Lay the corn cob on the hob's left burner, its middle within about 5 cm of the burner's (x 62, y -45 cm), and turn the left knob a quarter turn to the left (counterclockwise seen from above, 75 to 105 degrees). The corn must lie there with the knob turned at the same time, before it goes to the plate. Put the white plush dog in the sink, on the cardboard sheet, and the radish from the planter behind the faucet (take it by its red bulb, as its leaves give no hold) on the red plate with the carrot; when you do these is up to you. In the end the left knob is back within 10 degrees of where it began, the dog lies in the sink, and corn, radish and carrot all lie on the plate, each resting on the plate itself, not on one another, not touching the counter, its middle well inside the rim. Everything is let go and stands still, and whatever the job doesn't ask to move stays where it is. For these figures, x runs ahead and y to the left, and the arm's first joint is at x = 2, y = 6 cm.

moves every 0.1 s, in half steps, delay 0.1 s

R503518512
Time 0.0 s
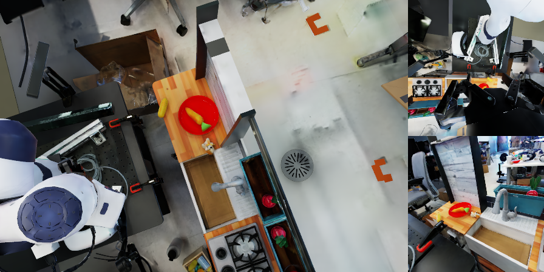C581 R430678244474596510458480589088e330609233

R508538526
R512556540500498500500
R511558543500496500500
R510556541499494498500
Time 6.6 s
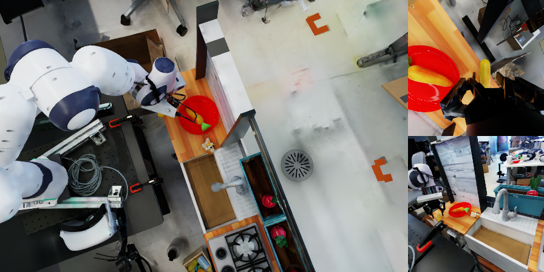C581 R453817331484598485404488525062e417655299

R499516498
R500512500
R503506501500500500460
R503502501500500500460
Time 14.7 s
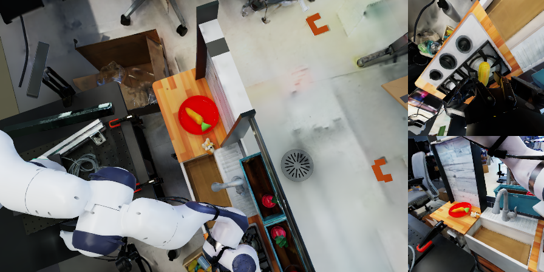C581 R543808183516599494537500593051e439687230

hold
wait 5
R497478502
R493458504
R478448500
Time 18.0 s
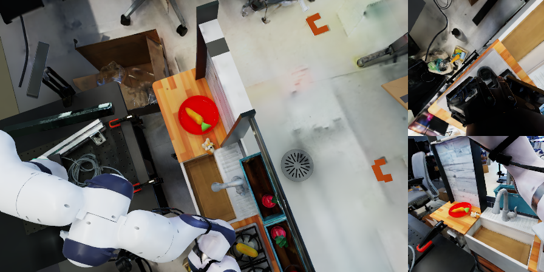C581 R519817176500600500541500591034e438682225

R498502497500500500467
R498502497500500500467
hold
hold
hold
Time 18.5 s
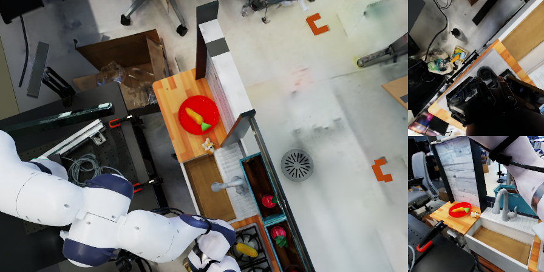C581 R519817176500600500541500591034e438682225

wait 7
R499502498500484500490
R499502498500468500490
R501502497500446500490
R501502497500428500490
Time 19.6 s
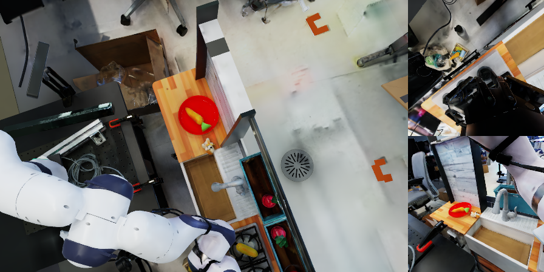C581 R519817176499600500518500598034e438681224

R501502497500414500490
R501502497499408498490
R502502499501406497490
R502502499501406497490
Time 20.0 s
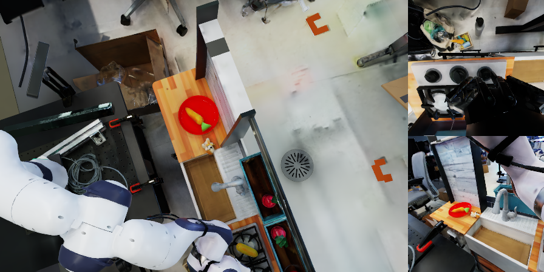C581 R519817176499600500452500587034e436680220

R502502499502416499490
R503502501501424497490
R503502501499444498490
R501502502499462498490
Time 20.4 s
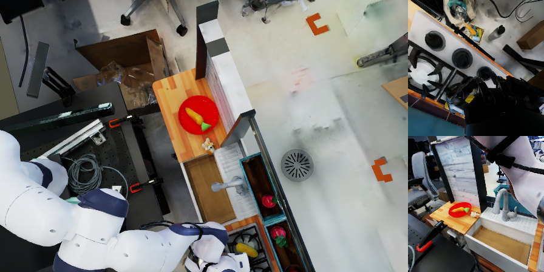C581 R519817175499600500413499549033e435680216

R502502503500482500490
hold
hold
hold
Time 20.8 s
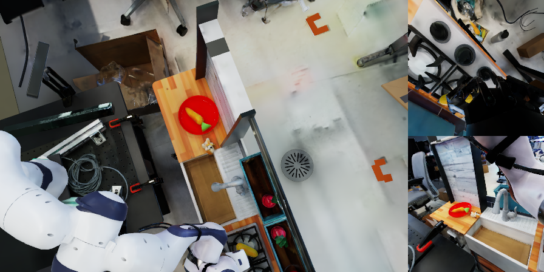C581 R519817175499600500409499542033e434679215

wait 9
R502502503500500500519
R502500503500500500519
R502478503500500500519
R504452502499500498511
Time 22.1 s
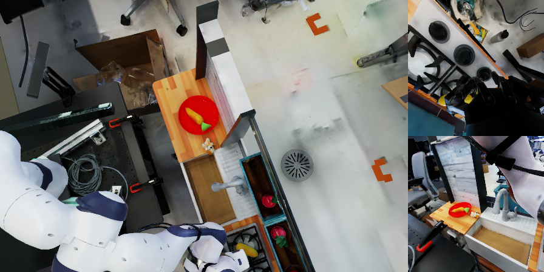C581 R519817175499600500409499542051e434677215

R513418520502504499500
R520406537503506498500
R530418552505514497500
R532434556507522493500
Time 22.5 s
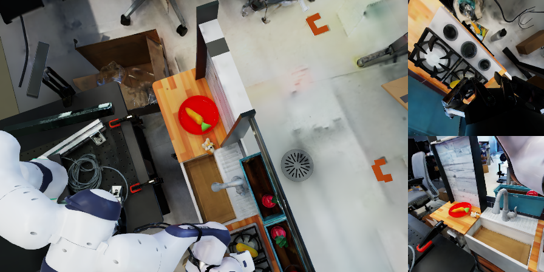C581 R523799180502600501412501547052e433667217

R530454552507524493507
R530458549507524493507
R530460549507522493507
R533460553507522493500
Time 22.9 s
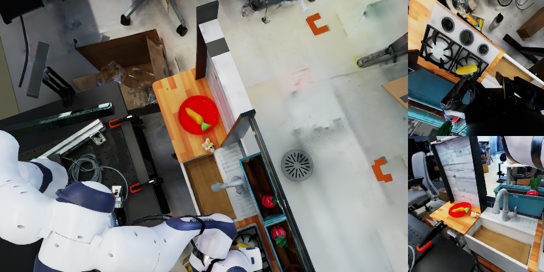C581 R530791190508600506422502562059e433660221

R531464551507524493506
R534464552507522493500
R535466553507522493505
R534468554507524493500
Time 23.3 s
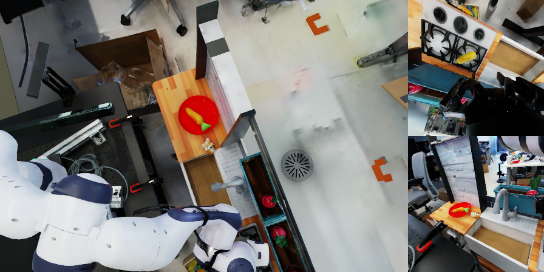C581 R537784200514599509434503575066e433657225

R534468554507522493500
R534470554507522493500
R534470552507522493500
R535470553504522492500
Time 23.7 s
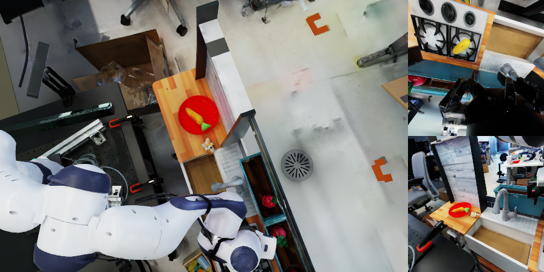C581 R545778210521597511447502585068e434655230

R536470555506522494500
R534472552506522494500
R520482530504512495500
R515484523501508497500
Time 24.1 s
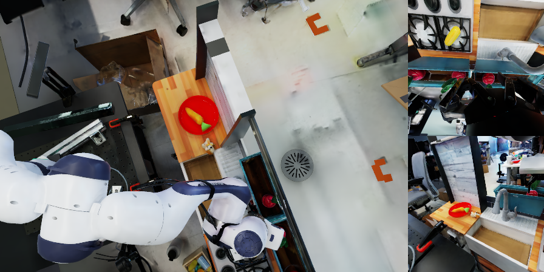C581 R551774220527596511459501591068e435654235

R517484525502508499500
R523480535503506498500
R516486528502504499500
R510490515
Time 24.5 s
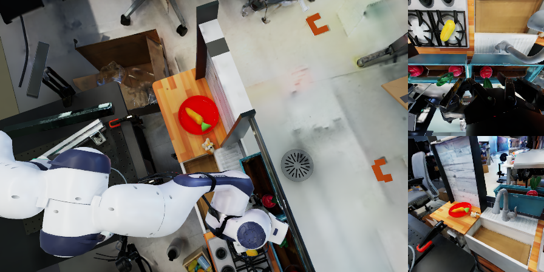C581 R555771224528595511464500593068e435654237

R510492515
R510490519502502499500
R509492513
R509492513
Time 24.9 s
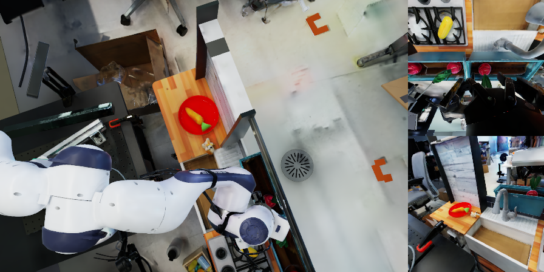C581 R556770227529595511465500594068e435655239

R511490517
R507492514
R502496506
hold
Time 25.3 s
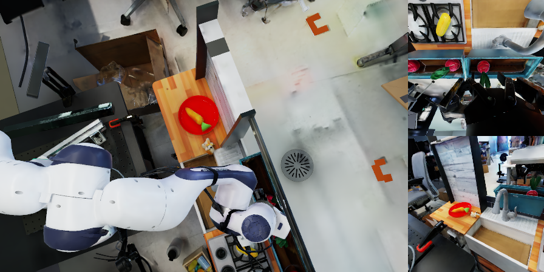C581 R558769228529595511465500594068e436655239

R501496504
R501496504
R501496504
R501498504
R499498503
hold
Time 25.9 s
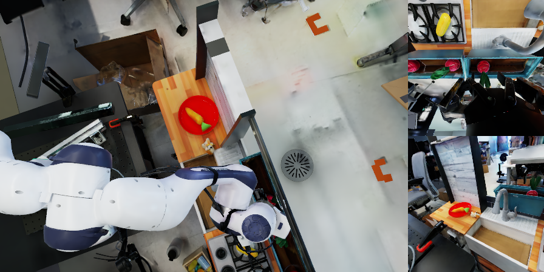C581 R558769229529595511465500594068e436655239

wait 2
R505516504
R513530508
R521548510
R525550510
